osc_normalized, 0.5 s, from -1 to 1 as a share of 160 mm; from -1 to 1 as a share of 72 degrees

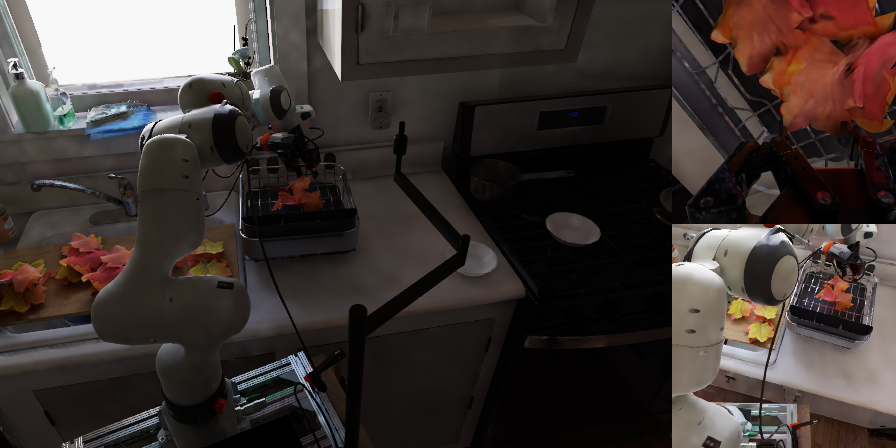R 569 -486 113, -21 -26 -94, 77 56 -32, 53. Camera -635 10 936, 71 -35 -61, -44 -90 1

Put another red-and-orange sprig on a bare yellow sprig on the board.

[-0.039, -0.027, 0.032, 0.000, 0.000, 0.000, 0.01]
